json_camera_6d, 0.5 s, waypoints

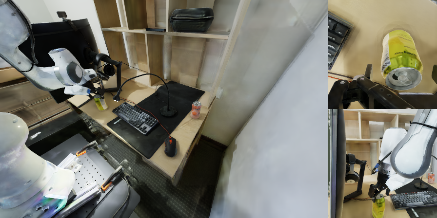R -484 -79 775, 3 56 83, -99 -6 8, 88. Camera 554, 0 -76 -65
{"arm": {"position": [-0.484, -0.079, 0.775], "rotation": [-0.098, 0.826, -0.555, -0.995, -0.064, 0.081], "gripper": 0.088}}

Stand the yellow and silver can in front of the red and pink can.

{"arm": {"position": [-0.485, -0.066, 0.808], "rotation": [-0.079, 0.828, -0.555, -0.997, -0.049, 0.068], "gripper": 0.088}}
